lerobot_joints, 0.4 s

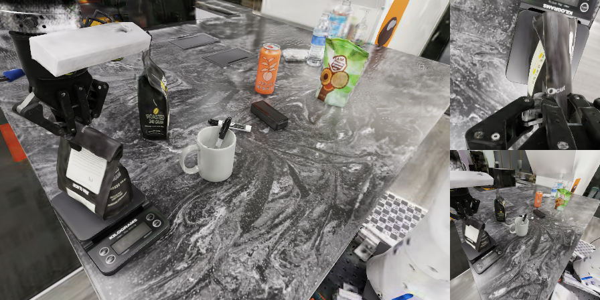R joints 18 19 13 -86 1 105 20, 575 331 151, -3 9 -100, -14 99 9, 12. Camera 207 455 419, 42 -63 -65, -80 -60 6
{"j1.pos": 17.6, "j2.pos": 18.7, "j3.pos": 12.5, "j4.pos": -85.6, "j5.pos": 1.2, "j6.pos": 105.0, "j7.pos": 20.0, "grip.pos": 13}

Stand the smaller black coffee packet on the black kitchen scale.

{"j1.pos": 17.8, "j2.pos": 18.3, "j3.pos": 12.6, "j4.pos": -88.7, "j5.pos": 0.9, "j6.pos": 108.6, "j7.pos": 20.3, "grip.pos": 0}
